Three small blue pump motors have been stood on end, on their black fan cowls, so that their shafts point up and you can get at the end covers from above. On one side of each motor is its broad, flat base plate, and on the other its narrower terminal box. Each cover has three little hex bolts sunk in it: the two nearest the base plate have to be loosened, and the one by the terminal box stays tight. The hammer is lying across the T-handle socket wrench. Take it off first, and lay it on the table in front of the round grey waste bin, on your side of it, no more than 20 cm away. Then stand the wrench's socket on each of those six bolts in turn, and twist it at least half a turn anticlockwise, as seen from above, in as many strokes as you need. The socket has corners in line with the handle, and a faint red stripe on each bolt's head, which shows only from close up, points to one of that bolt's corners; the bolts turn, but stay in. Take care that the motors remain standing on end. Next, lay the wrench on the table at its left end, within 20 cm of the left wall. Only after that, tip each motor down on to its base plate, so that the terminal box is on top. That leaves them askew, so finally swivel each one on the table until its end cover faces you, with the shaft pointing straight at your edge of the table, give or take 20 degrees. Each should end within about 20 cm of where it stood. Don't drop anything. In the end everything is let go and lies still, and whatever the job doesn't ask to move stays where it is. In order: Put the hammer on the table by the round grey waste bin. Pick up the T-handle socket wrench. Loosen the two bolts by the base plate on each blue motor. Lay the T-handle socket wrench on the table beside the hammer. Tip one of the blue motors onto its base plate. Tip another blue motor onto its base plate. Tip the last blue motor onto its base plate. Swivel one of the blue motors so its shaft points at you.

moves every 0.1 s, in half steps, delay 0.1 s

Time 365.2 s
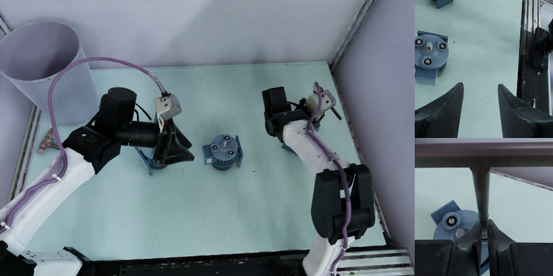C561 R591692369589529535538496408007 L496663331594533510521468408039

hold
R496516497495498505494
R493532495491496507494
R492520501495490509494
R491508505500484512494
R490504513503478510494
R489502519504472513494
R486500526507462511494
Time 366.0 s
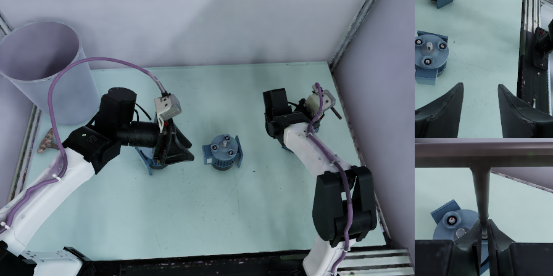C561 R591692370587529540543494410007 L496663331594533510521468408039

R482496530507454509494
R482494528509444509494
R478490529509438507494
R474486527509432505494
